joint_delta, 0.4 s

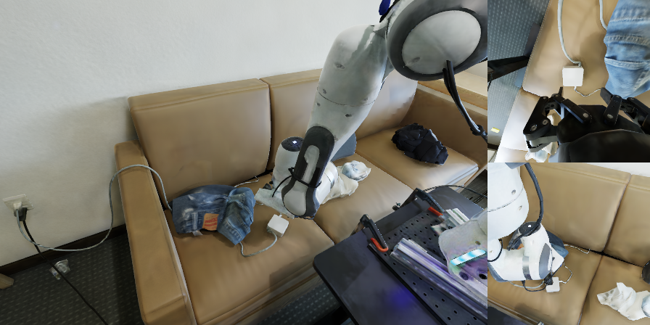R joints 39 58 -7 -124 13 182 81, 426 214 132, 7 -6 -100, 87 50 2, 89. Camera 43 607 835, 64 -38 -67, -46 -89 6

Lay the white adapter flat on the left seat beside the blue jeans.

R524399479436503442499499
